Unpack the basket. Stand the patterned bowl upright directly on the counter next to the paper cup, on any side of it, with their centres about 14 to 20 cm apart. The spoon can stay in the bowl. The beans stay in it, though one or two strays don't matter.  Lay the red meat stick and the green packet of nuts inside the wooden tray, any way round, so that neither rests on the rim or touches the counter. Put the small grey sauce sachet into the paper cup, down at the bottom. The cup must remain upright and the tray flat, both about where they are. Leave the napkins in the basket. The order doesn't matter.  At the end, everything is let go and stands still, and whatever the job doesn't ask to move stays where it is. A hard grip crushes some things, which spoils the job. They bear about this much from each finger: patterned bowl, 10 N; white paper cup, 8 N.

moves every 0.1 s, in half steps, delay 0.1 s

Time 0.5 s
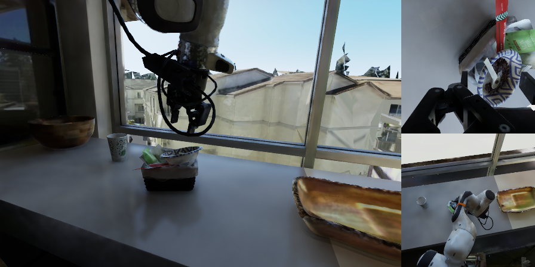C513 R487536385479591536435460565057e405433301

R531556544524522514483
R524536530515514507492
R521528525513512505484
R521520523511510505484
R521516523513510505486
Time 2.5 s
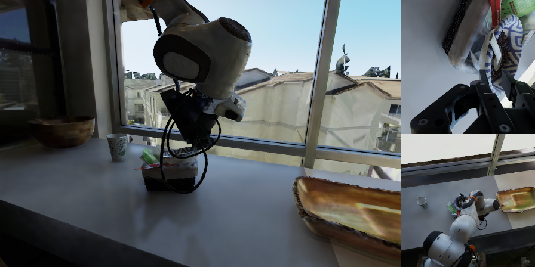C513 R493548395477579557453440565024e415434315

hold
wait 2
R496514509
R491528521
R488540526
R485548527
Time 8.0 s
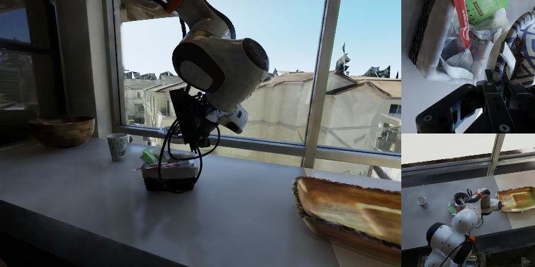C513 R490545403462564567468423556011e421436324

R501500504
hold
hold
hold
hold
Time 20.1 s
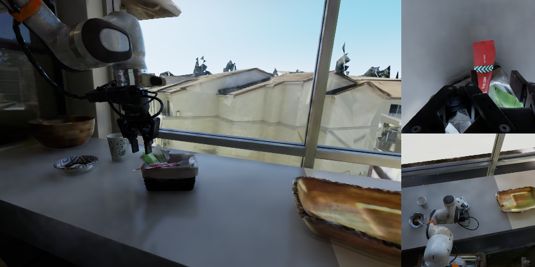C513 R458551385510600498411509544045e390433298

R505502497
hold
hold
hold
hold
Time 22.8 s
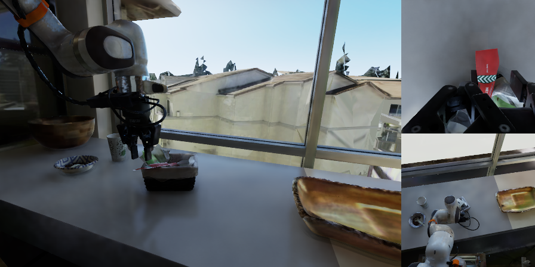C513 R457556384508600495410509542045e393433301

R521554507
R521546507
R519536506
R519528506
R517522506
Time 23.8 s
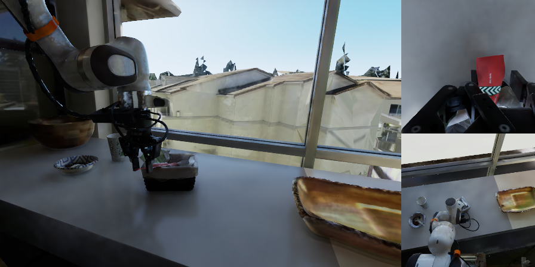C513 R458565384508600495410509542045e397432307

R517512506502502498490
R517512506502502498490
R514510503502502498493
R510508502
R505504503
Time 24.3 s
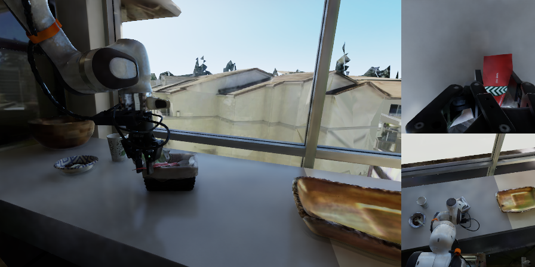C513 R460566384509600496410510543035e398432308

hold
hold
R500496502
R500496502
R500496502
R500496502500500500463
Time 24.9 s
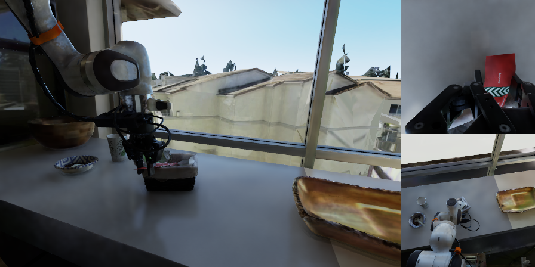C513 R460567384509600496410510543036e399432309

R500496502500500500463
R500496500500500500466
R498498500500500500470
R498498500500500500470
R498498500500500500471
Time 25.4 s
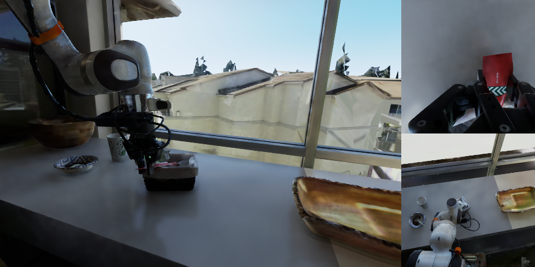C513 R460567384509600496410510543028e399432309

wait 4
R498488500496500501490
R498478498493500505490
R491474486493500505490
R483472474493500505490
R475476457
R467478447
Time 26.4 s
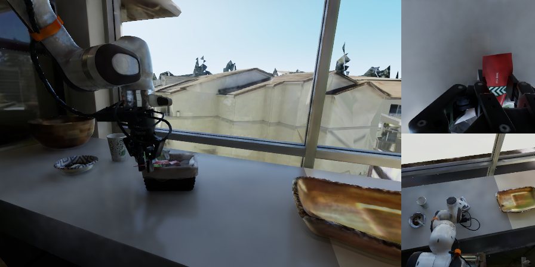C513 R460563383508599493411510544028e396432306

R464476441502498502490
R467470439
R479452450509498506490
R488434462515496507490
R495422476520496511490
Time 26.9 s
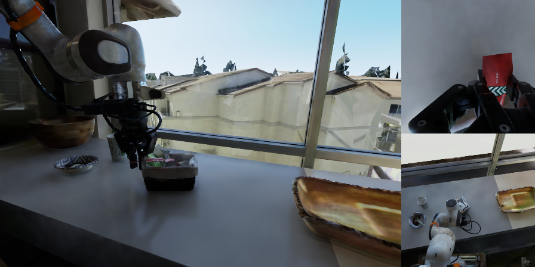C513 R458557375508600495411509545028e389434296

R495416485524496514490
R490440490518496512490
R487464495512496509490
R484486500506496508490
R483500502503494507490
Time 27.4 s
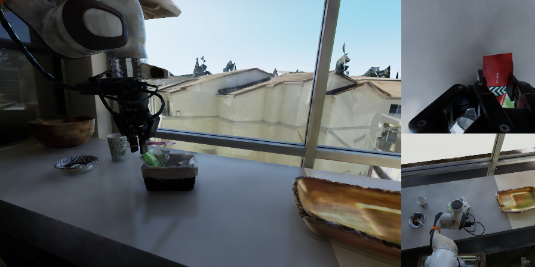C513 R459546373506600504411504545028e383437285

R483506502502494509490
R484506500502496509490
R488506499501498506490
R492504498
R496502499
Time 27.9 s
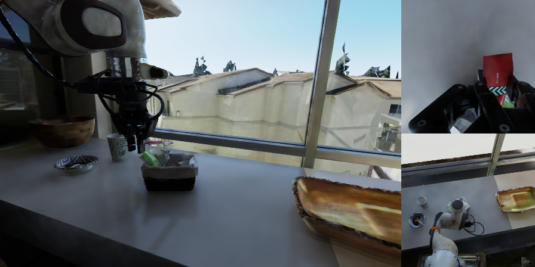C513 R457546373503600505410501544028e383438284

hold
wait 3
R526500496500508500490
R551500491500518498490
R579500487501526496490
R601500488501534494490
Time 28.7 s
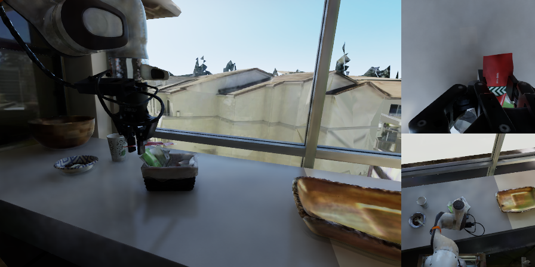C513 R459546372502600505411499546028e384437285

R615502490500538492490
R621506491500538492490
R623510491498538491490
R623512491498538491490
R623514491496538491490
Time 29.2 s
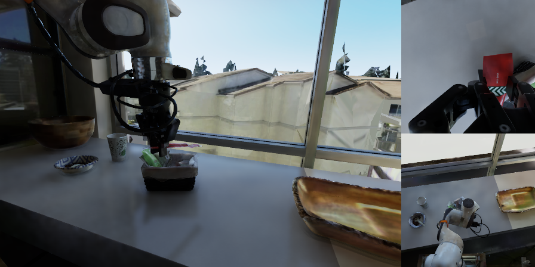C513 R476546369504600507425499566028e389434294

R623516491496538491490
R624518489496536491490
R624520489496536491490
R624524489496536491490
R624524489498536491490
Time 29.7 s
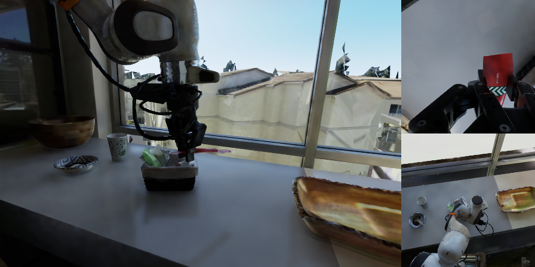C513 R494548366507600506440500580028e399432303

R624528489498534491490
R621528491497534493490
R621530493497534493490
R620532495499536494490
R620532495499536494490
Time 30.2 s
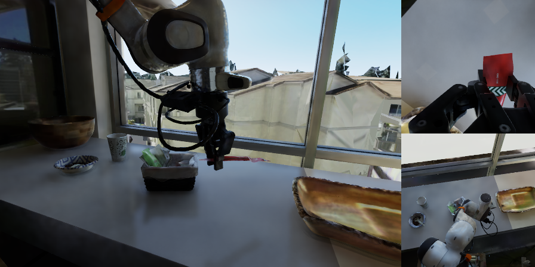C513 R512552362511599503457502590028e410433313

R620534495499536494490
R620534495500536492490
R620534495500534492490
R621536493500534492490
R619536492499534494490
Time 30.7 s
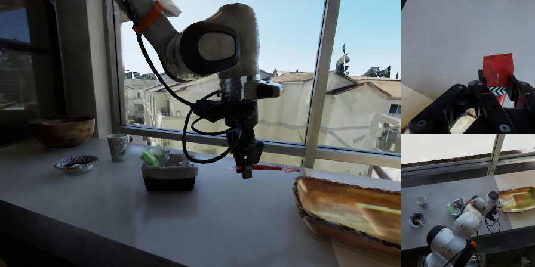C513 R529556359513599502476502597028e422436321

R621536493499536494490
R621538493499536494490
R621538493499536494490
R619540492499534494490
R619540492497534493490
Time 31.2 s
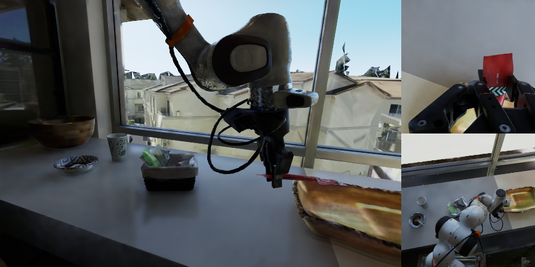C513 R545559357515599500495501600028e432442328

R617540492497534495490
R617540492499534496490
R615542491498536498490
R613542489498536498490
R611544489498536498490
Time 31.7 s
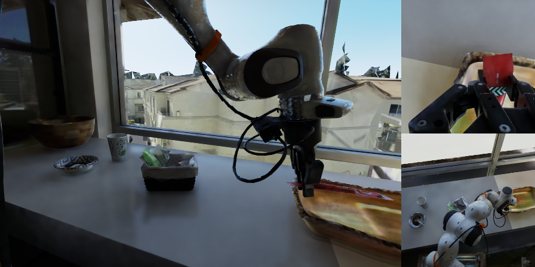C513 R565563354519598497517500599028e445452335

R611550491498536498490
R607554490498534500490
R581548494498526500490
R566558497498516502490
R553564500500510502490
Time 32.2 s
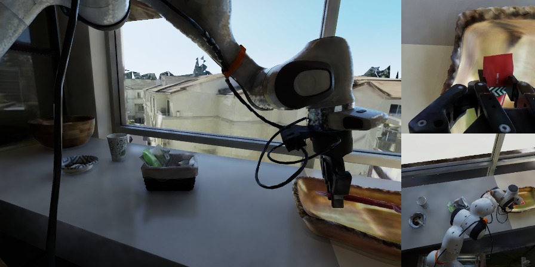C513 R579568351520598494532500595028e455462339

R545564500500506502490
R534564502
R524560503
R517554506
R513544507
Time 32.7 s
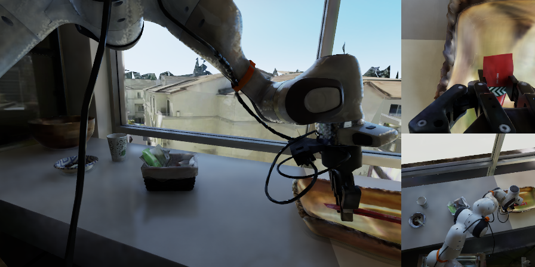C513 R584576350519598492534501594028e460470340

R513538507
R513538507
R513536507
R513536507
R513536507
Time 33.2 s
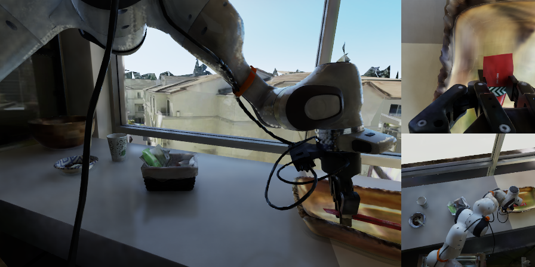C513 R584578351518598492534501594028e461472341

R513534507
R513532507
R513530505
R513528505
R515526506
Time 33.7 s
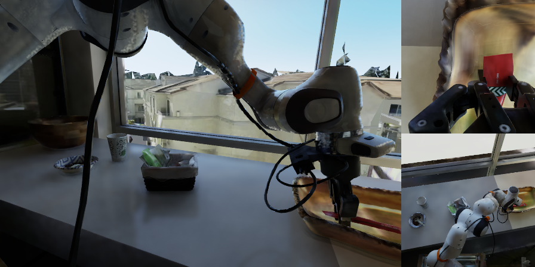C513 R584580351518598492534502594028e462472341

R515526507
R515524507503502497516
R513526507503502497516
R513522505503502497516
R510516502500502498510
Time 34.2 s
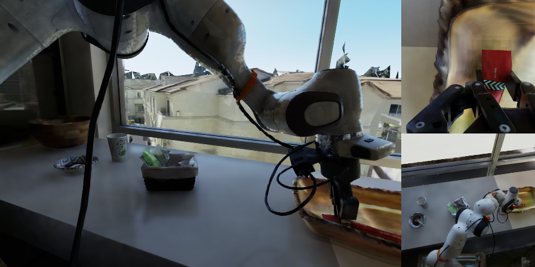C513 R585582351519598493535500594042e463474341

R506508501
hold
hold
R498496500
R497498497
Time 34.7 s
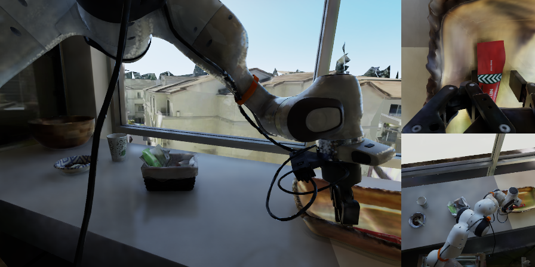C513 R586584352519598493535500593044e464475340

R495498497
R495498497
R495498497
R495498497
R495498497
R495498497
R495498497
R495498497
R495498497
R495498497
R494498499
R496498499
R496498499
R496498499
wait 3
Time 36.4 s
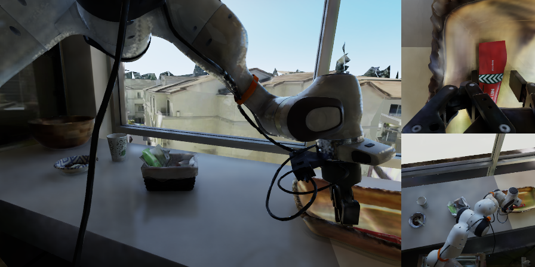C513 R586583351519598493535500594044e463475340

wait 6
R502482500
R502462500
R500440500500492502500
R498424502499484504500
R488416506499472506500
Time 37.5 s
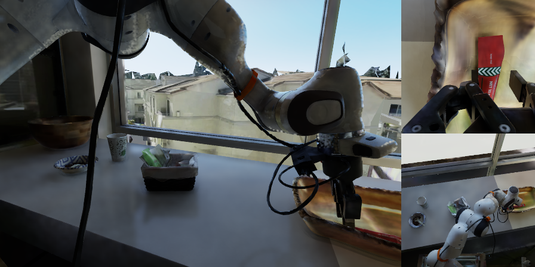C513 R586579351520598492534500594044e462473340

R481412510499464506500
R460428522498456508500
R441444532498450508500
R422466544498448508500
R411478549498450508500
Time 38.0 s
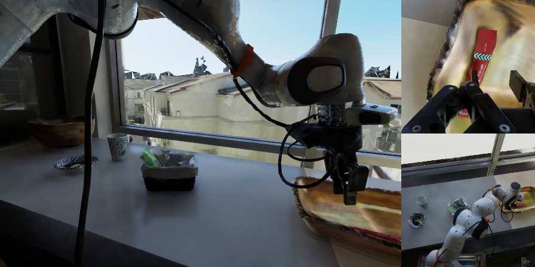C513 R581564355519598495510503599044e456463338

R406484550498452508500
R408484551499452506500
R411484549501454504500
R415482548502454502500
R417482547502454500500
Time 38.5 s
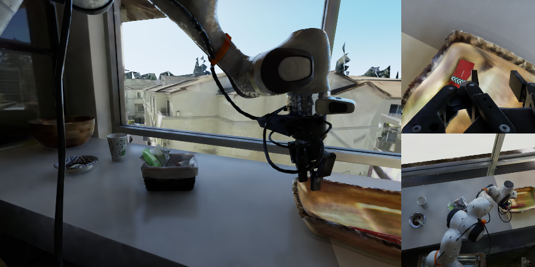C513 R566562363514599497486505599044e448455337

R420482545500454500500
R420482545500456500500
R420480545500456500500
R422480546502456500500
R424480546502454500500
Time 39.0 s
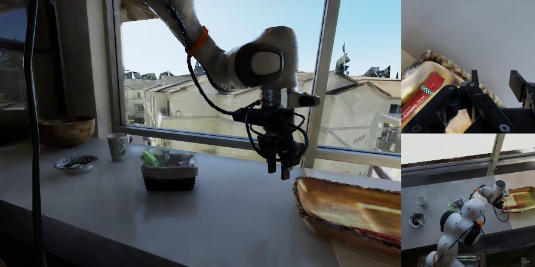C513 R550560372511599498461506592044e440448335

R426480547502454498500
R428480547500456498500
R428478547500456498500
R428478547502456498500
R428478547502456500500
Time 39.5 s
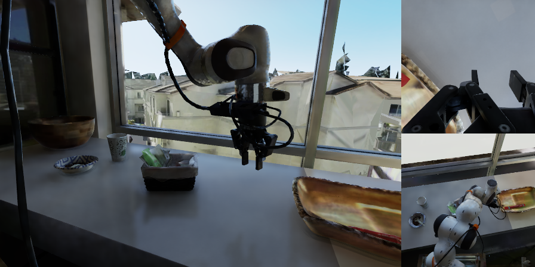C513 R534557381508600500438506578044e432442332

R428478545502456500500
R428478545500456500500
R428478545500456500500
R426478545500456502500
R426480545500456502500
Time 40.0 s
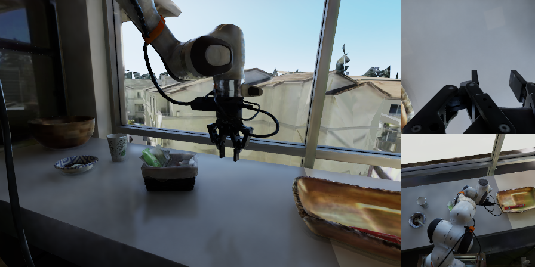C513 R518555391507600501418505557044e424439330

R427480543499456504500
R425482542499456504500
R427482543499460504500
R427482543499464504500
R426484545500468502500
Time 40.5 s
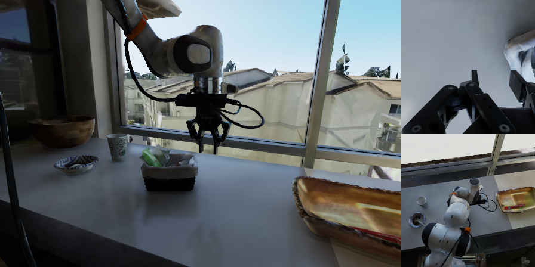C513 R503554400504600501407503535044e419437329

R426484545500470502500
R426486545500472502500
R426488545500472502500
R428488545500472502500
R430490546500474502500
